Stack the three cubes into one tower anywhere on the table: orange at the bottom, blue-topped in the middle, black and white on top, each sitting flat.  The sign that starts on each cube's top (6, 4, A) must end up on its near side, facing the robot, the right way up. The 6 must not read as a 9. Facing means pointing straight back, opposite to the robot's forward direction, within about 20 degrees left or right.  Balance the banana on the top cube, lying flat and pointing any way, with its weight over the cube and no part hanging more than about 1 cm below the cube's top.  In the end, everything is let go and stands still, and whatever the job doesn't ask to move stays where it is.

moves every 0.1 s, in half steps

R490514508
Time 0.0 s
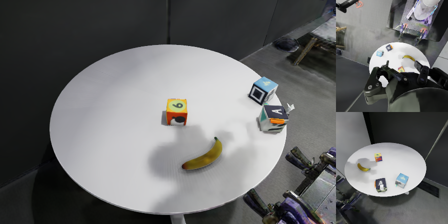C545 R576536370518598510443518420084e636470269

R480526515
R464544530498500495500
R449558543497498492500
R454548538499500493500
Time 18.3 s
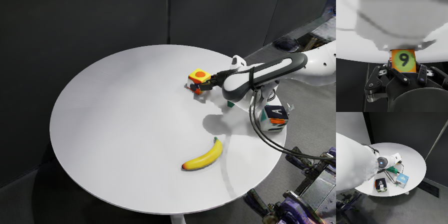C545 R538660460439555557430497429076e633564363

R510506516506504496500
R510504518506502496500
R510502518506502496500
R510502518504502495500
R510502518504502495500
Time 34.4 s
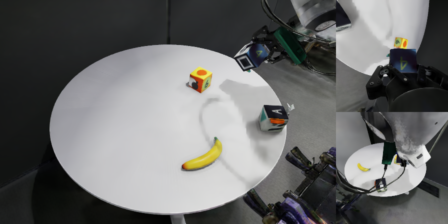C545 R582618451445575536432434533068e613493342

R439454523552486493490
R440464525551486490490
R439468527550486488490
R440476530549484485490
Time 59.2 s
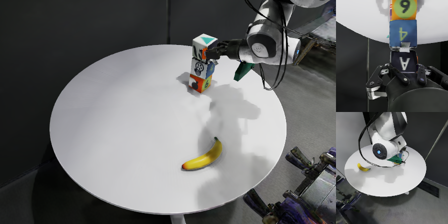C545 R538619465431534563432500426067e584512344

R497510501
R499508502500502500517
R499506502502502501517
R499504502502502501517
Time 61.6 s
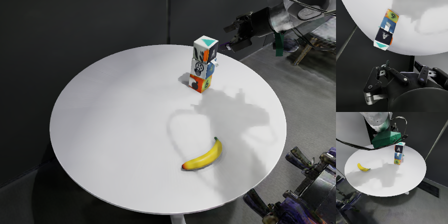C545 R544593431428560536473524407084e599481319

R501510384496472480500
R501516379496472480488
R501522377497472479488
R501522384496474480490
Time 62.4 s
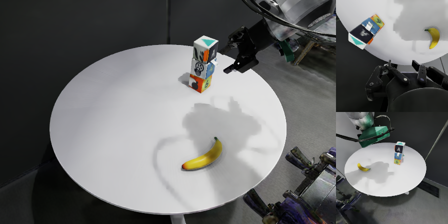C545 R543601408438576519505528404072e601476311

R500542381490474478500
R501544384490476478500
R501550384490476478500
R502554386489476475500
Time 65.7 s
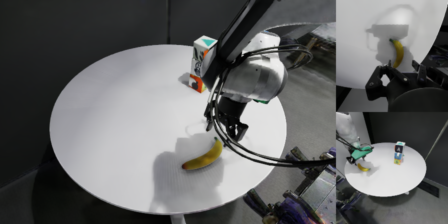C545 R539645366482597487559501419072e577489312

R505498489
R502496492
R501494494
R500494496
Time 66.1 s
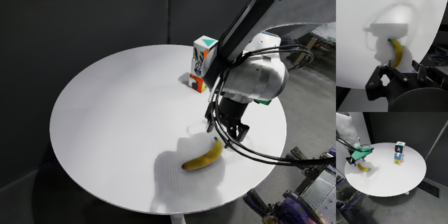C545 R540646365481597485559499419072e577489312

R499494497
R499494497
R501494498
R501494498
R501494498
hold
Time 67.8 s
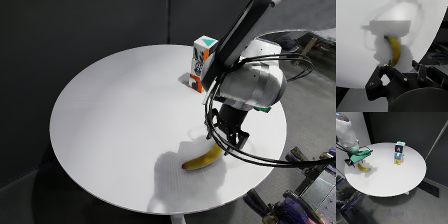C545 R539650360479596483559498419072e575491313

R488576516506502496500
R487568518506502496500
R486560520508502497500
R488552521508500497500
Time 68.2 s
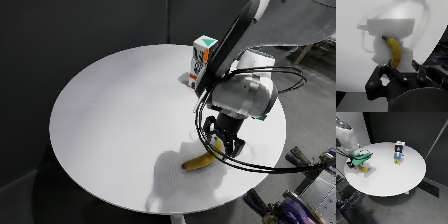C545 R538657359480596483559498419072e571496315

R489548519506500496500
R489546519506500496500
R491544520505502498500e483536527
R492544518505502498500e485536528
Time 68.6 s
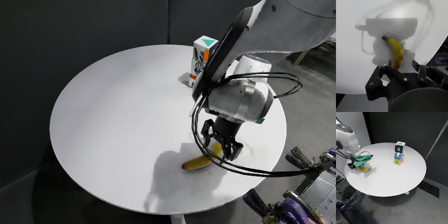C545 R537661359480597483559498419072e569499317

R492544518505502498500
R493538519505500498500
R494532517506500496500
R492528516508500497500
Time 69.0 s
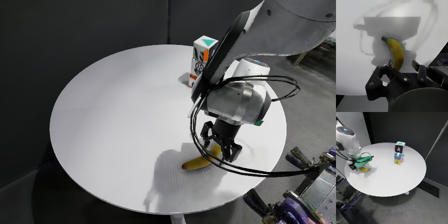C545 R537663360480597483559498419072e569501319

R492524516508502497500
R493522515506502496500
R495522515505502498460
R496520514503502497460
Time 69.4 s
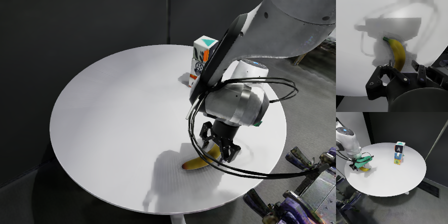C545 R537664360480597485559499419070e568502319

R498516510503502499460
R499508506501500498460
R498502504500500500460
R499496502500500500460
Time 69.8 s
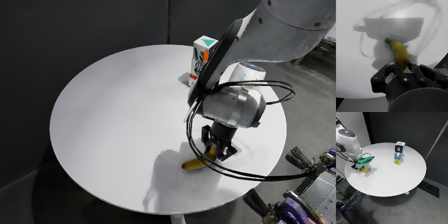C545 R536667362481597486559500419034e567504320

R500494500500500500466
R501496498500500500467
R502496496500500500467
R502496496500500500467
R502496496
R502496496
R502496496
R502496496
R502496496
R503496497
R503496497
R503496497
R502496496
R501496498
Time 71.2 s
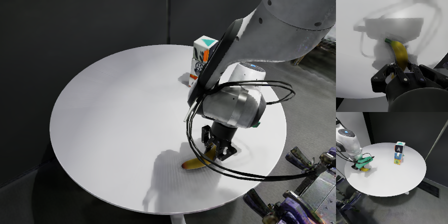C545 R536666362481597486559500419033e567504320

R501496498
hold
hold
hold
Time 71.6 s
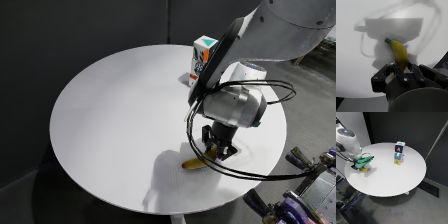C545 R536666361481597486559500419033e567503320

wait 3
R499486502
R498470504
R499448513
R498430523502500501490
R499406541505502504490
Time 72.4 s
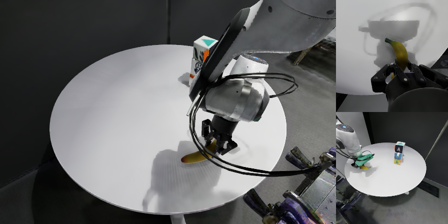C545 R536660365480597489558503419033e570499319

R497390554506504507490
R498382567507504508490
R498378576507506510490
R500382581504506511490
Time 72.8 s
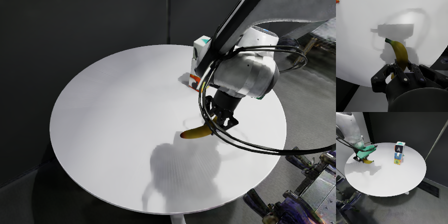C545 R535643378475597497556512418033e577491316

R500388586502508510490
R501396593501510507490
R497400602499512506490
R493408611497514505490
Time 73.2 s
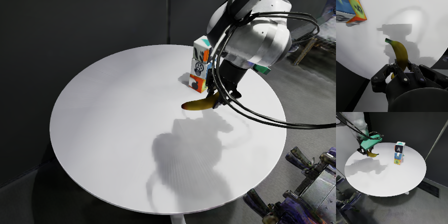C545 R536627393470595502550518415033e585485314

R494414618494516504490e520500524
R495420625492520503490e509512533
R497426631489522499490
R499438621488522497490
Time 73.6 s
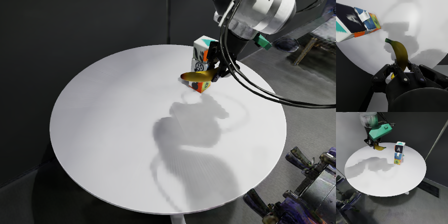C545 R536614408467594504542519411033e588484317

R499454612487520494490
R498470605488520492490
R496494575489514491490
R497498578490514489490
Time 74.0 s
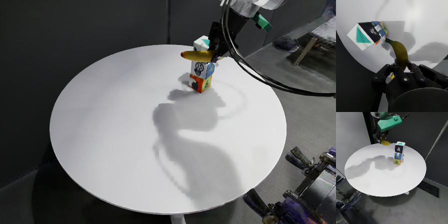C545 R537605424466594505531516406033e588487321

R499498583488516488490
R500490595486520487490
R502494578488514488490
R504496583488516488490
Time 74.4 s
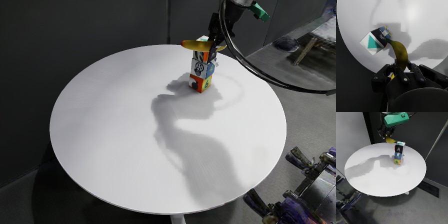C545 R537601434467594504522512403033e586491326

R504500588487518485490
R503498598485520484490
R504504605483522484490
R504510605486520483490
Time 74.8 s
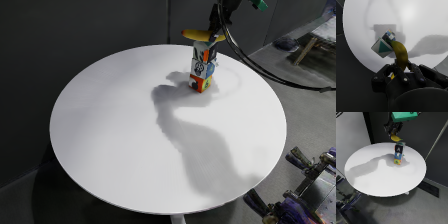C545 R538597446469595502511506401033e585498333

R503520585488516483490
R501530573490512484490
R498534561490508484490
R497532549491504485490
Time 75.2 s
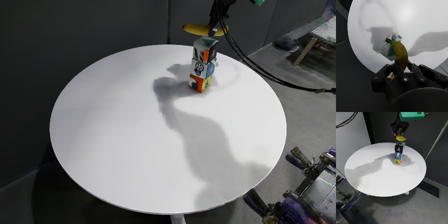C545 R539598456471596501504503400033e584507341

R497536540493502486490
R497538531495500487490
R496538522494500489490
R496538514494500489490
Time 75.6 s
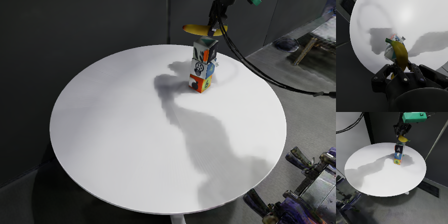C545 R540601461473596501503502400033e584513345

R495538506493500490490
R495536502495498491490
R494534499495498491490
R491534500494498493490
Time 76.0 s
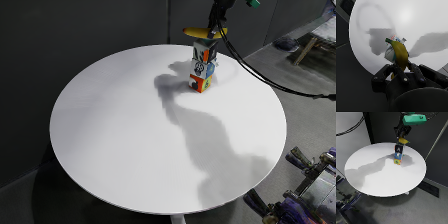C545 R540603461474596501502502400033e584515346

R491528500496498494490
R493524501496498494490
R492522503496498494490
R492520503496498494490
R492520503496498494490
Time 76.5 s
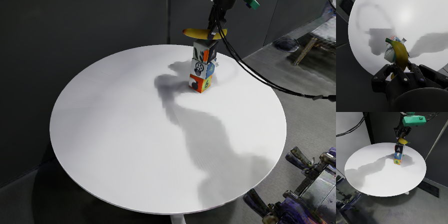C545 R540604461474597501502501400033e584516346

R491520500496498494490
R493516501496498494490
R492508503
R496498505
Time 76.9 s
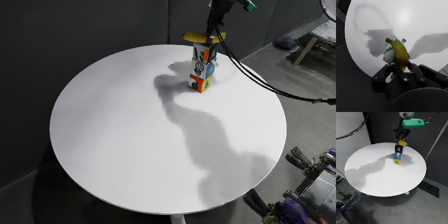C545 R539608461476597498503499400032e583519347

R497490505
R501490503
R502492501
R503496499
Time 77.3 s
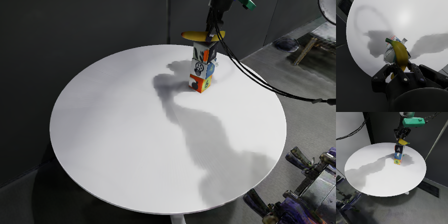C545 R539607462477597499503500400032e584520348

R502500496
R502500496
R500500496
R500500496
R500500496
R500500496
R502500496
R502500496
R500500496
R502500496
R502500496
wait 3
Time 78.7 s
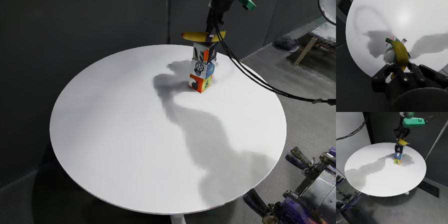C545 R539607461477597498503499400032e584519348

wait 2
R499498502
R497502503
R497506503
R497508503
R497510503
R497510505
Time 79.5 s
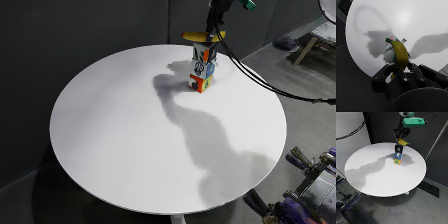C545 R539607461477597498503499400032e584519348

R497510505502500501539
R497510505502500501539
R497508507502500501539
R495508506502500501531
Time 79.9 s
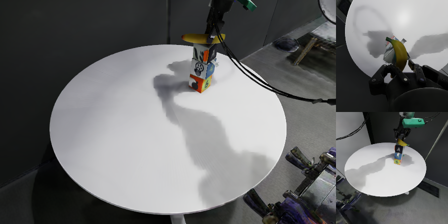C545 R539607461477597498503499400053e583519348

R497496505502500501535
R500486504502500501527
R503470503502500501518
R506452501502500501510
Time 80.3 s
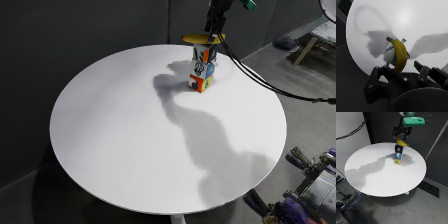C545 R539606461477597499503499400083e584518347

R511432496
R517418488
R517418482
R519420478
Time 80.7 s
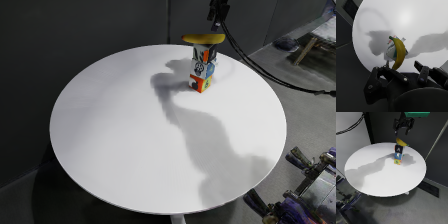C545 R541595462476597501504502400084e585514346

R516434479
R514446480
R510468483
R507484485
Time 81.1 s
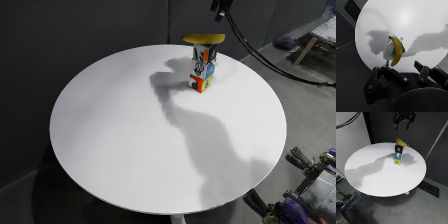C545 R542586461476597500504501400084e586509344

R506496487
R505502489
R504500491
R504498491
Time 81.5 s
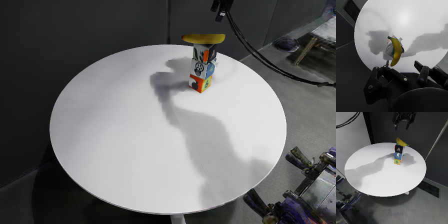C545 R543587460476597500504501400084e586509344

R503498493
R500496496
hold
hold
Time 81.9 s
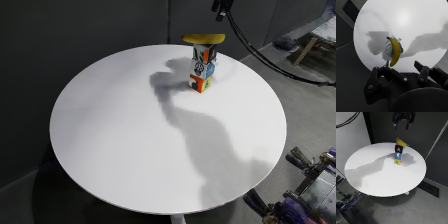C545 R543586459477597499503500400084e586509343

hold
hold
hold
hold
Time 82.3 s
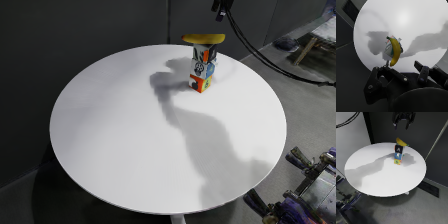C545 R543586459477597499503500400084e586509343

hold
hold
hold
hold
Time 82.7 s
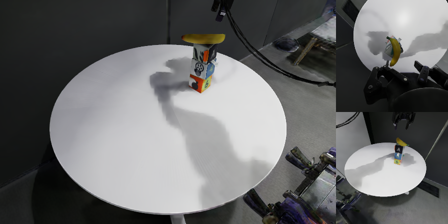C545 R543586459477597499503500400084e586509343

hold
hold
hold
hold
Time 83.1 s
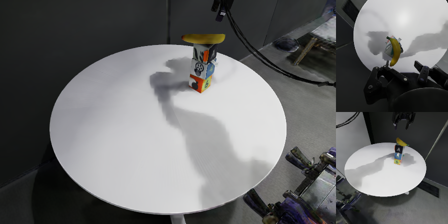C545 R543586459477597499503500400084e586509343

done
